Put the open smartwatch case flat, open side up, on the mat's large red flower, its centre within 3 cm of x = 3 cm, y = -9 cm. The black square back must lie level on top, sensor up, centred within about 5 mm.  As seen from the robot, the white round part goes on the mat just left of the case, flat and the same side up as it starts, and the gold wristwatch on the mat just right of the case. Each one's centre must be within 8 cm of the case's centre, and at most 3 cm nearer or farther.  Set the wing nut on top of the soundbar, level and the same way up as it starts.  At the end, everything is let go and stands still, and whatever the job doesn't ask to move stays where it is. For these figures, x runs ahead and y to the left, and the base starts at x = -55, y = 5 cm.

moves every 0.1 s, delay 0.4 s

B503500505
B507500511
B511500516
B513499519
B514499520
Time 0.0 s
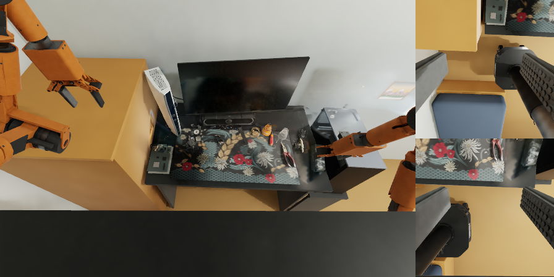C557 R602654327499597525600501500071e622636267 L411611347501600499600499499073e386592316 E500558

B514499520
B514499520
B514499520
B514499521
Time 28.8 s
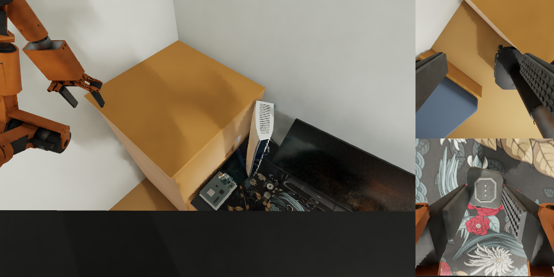C557 R597750263500600501569499573036e616637194 L411612350501600499600499499073e386594319 E500558

R503506497
R503505497
R503504498
R503504498
R503504498
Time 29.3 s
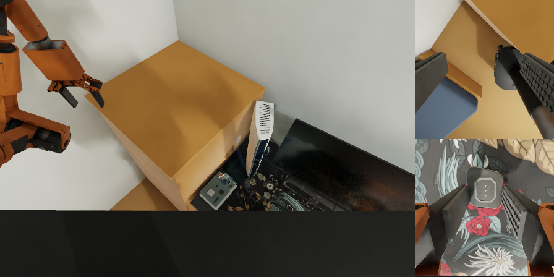C557 R598751263500600501569500572036e616637194 L411612350501600499600499499073e386594319 E500558

R502503498
R502503499
R502503499
R502502499
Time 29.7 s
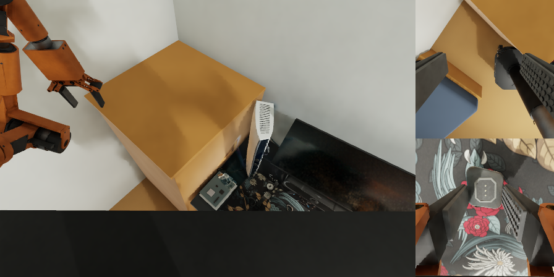C557 R599753263500600501569499572036e617637194 L411612350501600499600499499073e386594319 E500558

R501502499
R501502499
R501502499
R501502499
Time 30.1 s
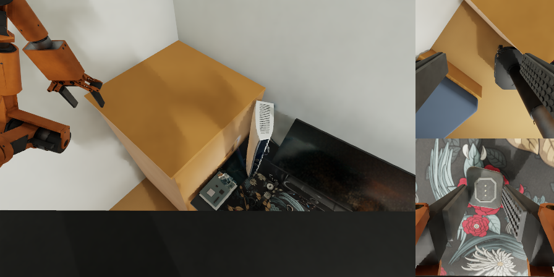C557 R600754262500600501569499572036e617636194 L411612350501600499600499499073e386594319 E500558

R501502499
R501502500
R501502499
R501502499
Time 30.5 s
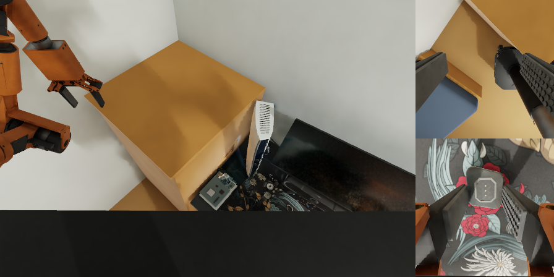C557 R600754262500600501569499572036e617636194 L411612350501600499600499499073e386594319 E500558

R502502499
R502502499
R501502499
hold
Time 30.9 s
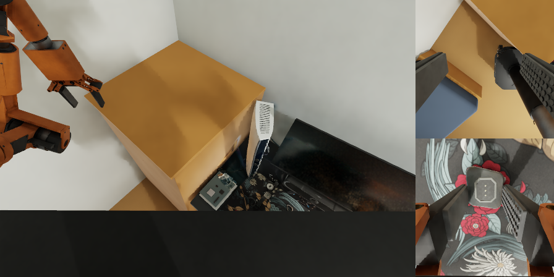C557 R601755261500600501569499572036e617636194 L411612350501600499600499499073e386594319 E500558

hold
hold
hold
R499502502
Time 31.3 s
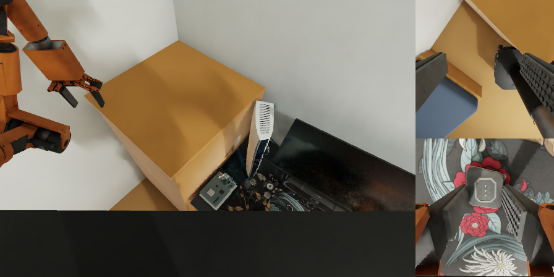C557 R601756261500600501569499572036e617636194 L411612350501600499600499499073e386594319 E500558

R498504503
R499504502
R499504501
R500502500
hold
R500500500500500500514
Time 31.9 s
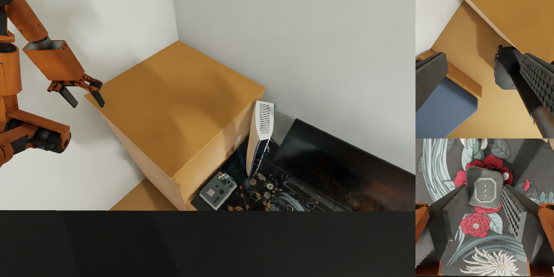C557 R601757260500600500569500572036e617637194 L411612350501600499600499499073e386594319 E500558

R500500500500500500510
R500500500500500500508
hold
hold
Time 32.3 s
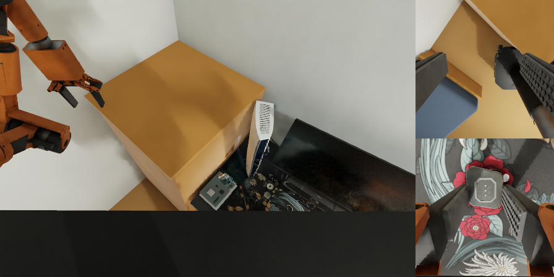C557 R601758260500600500569500572037e617637194 L411612350501600499600499499073e386594319 E500558

hold
R500494500
R500487500
R497477511501508500500
R495470521502516499500
R493467526503518499500
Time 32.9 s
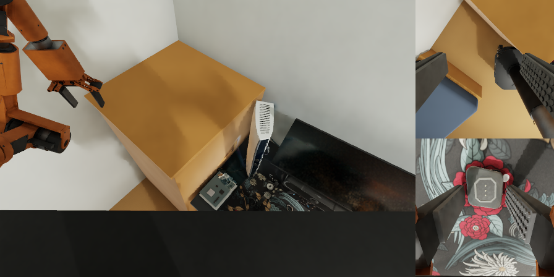C557 R601757261500600500569500573044e617637194 L411612350501600499600499499073e386594319 E500558

R493467525503518500500
R496481515502510500500
R499496504
hold
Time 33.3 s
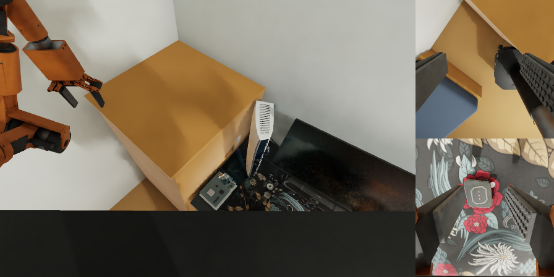C557 R599745267501600503581497558044e614637194 L411612350501600499600499499073e386594319 E500558

hold
hold
hold
R501502510501504499500e495504507
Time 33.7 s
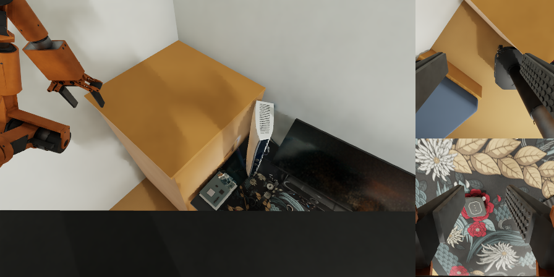C557 R598740273501600505586496551044e610639195 L411612350501600499600499499073e386594319 E500558

R504508536503514498500e480514524
R503513566506525497500e461522547
R495513586507532497500e447524566
R479509593507534499500e439517578
R463503591506531501500e438507581
R452497579504525503500e443497574
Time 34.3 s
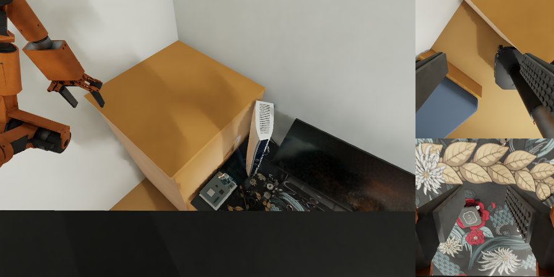C557 R600744285506599508595492531044e601642206 L411612350501600499600499499073e386594319 E500558

R452492562503518504500e454491559
R465492538502509503500e472492535
R485496515501503501500e489496513
R497500502
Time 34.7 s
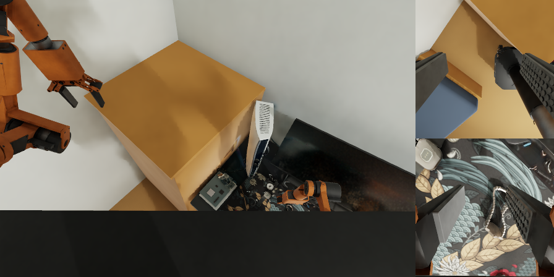C557 R586745325510599512598492482044e579646235 L411612350501600499600499499073e386594318 E500558

R500500500
hold
hold
R501505503
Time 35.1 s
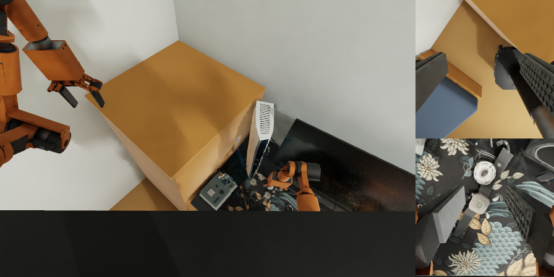C557 R580744331509599513597494476044e571645245 L411612350501600499600499499073e386594319 E500558

R502509506
R502510506
R502507508
R502507507
R502506506
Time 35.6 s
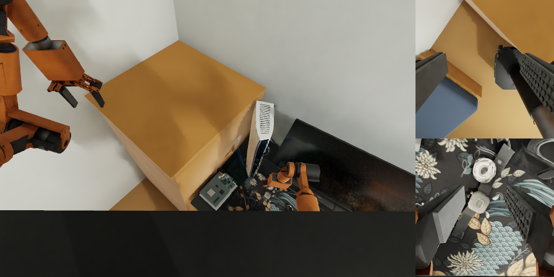C557 R580747332509599512597494476044e572644247 L411612350501600499600499499073e386594319 E500558

R501505504e509501506
R501504504e509501506
R502504504
R501504504
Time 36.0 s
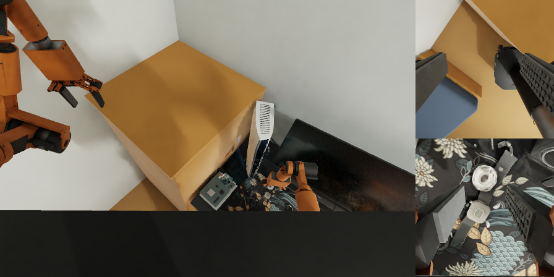C557 R580749334509599512597494476044e573644250 L411612350501600499600499499073e386594319 E500558

R501504504
R501504504
R501503503
R501503503
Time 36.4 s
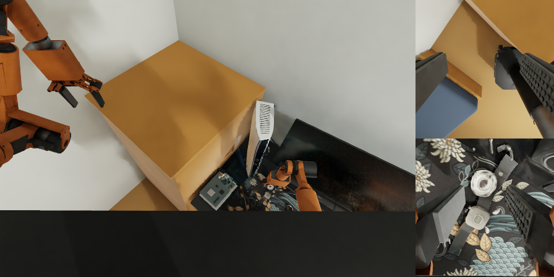C557 R581751336509599512597494476044e575644252 L411612350501600499600499499073e386594319 E500558

R501503503
R501502502
R500502502
R500502502
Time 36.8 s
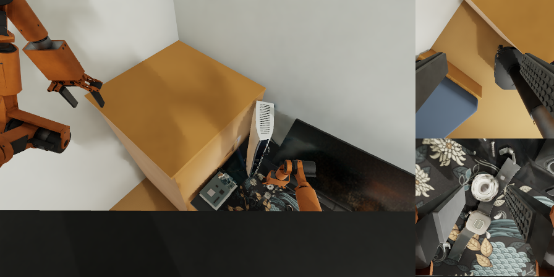C557 R581753337509599512597494476044e576644254 L411612350501600499600499499073e386594319 E500558

R501502502
R501502502
R500501502
R500501502
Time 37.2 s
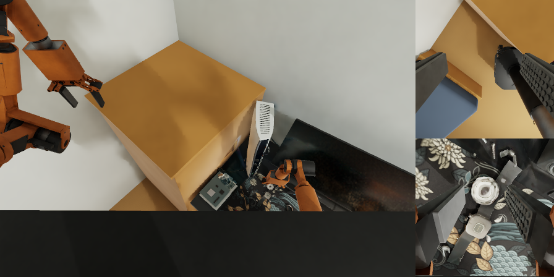C557 R581754338509599512597494476044e576644255 L411612350501600499600499499073e386594319 E500558

R501502502
R501502501
R500502501
R500502502
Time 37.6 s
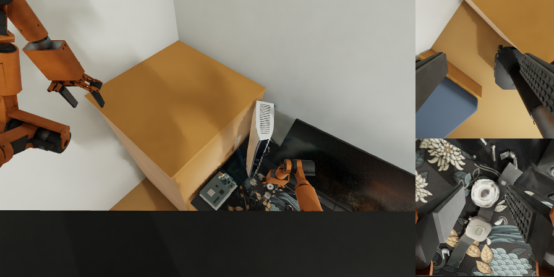C557 R581754338509599512597494476044e577644256 L411612350501600499600499499073e386594319 E500558

R501501503
hold
hold
hold
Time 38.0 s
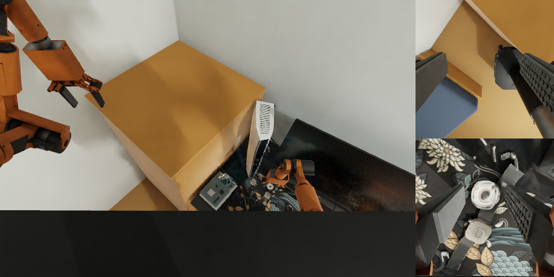C557 R581755339509599512597494476044e577644257 L411612350501600499600499499073e386594319 E500558

hold
R499504500
R500508500
R501507500
R500505500
R500503500500500500482
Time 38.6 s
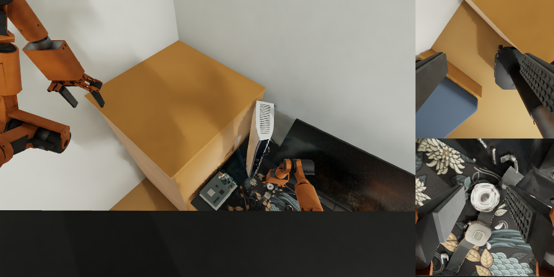C557 R582756339509599512597494476044e577643258 L411612350501600499600499499073e386594319 E500558

R500501500500500500482
R500500500500500500487
R500500501500500500493
R500500501500500500493
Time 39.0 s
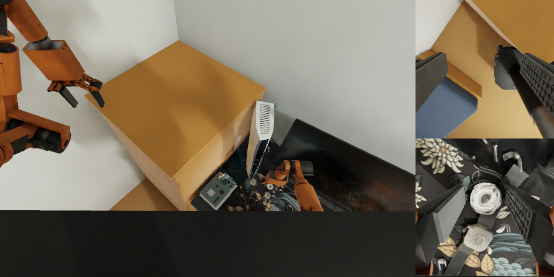C557 R582758339509599512597494476039e578643259 L411612350501600499600499499073e386594319 E500558

R500500500500500500493
R500493500
R500486500
R496474490501506502490
